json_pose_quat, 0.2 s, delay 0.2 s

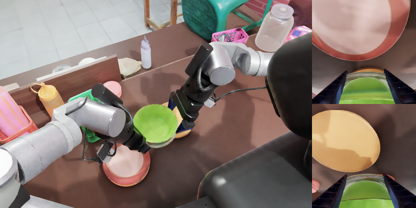R 379 3 74, 5 35 -93, -99 12 0, 78. L 371 130 73, 8 -35 -93, 97 24 0, 78. Camera 25 242 783, 52 -26 -81, -44 -90 0
{"right": {"position": [0.379, 0.003, 0.074], "rotation": [0.137, -0.651, 0.737, 0.119], "gripper": 0.078}, "left": {"position": [0.371, 0.130, 0.073], "rotation": [0.143, 0.606, 0.774, -0.113], "gripper": 0.078}}

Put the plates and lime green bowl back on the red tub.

{"right": {"position": [0.368, 0.034, 0.076], "rotation": [0.139, -0.656, 0.731, 0.129], "gripper": 0.077}, "left": {"position": [0.361, 0.149, 0.075], "rotation": [0.149, 0.602, 0.776, -0.120], "gripper": 0.077}}
